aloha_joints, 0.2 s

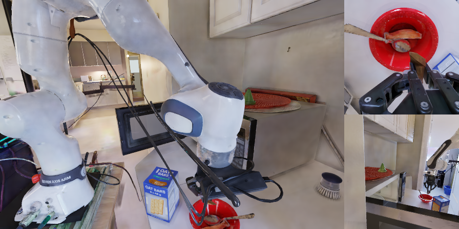R joints -18 11 -3 -139 22 143 -130, 446 -134 117, 0 23 -97, -100 -4 -1, 17. Camera 301 -510 491, 13 95 -27, 99 -15 -4
[-0.318, 0.194, -0.047, -2.424, 0.383, 2.495, -2.274, 0.19]

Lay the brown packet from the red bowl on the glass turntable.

[-0.310, 0.169, -0.053, -2.447, 0.344, 2.506, -2.230, 0.01]
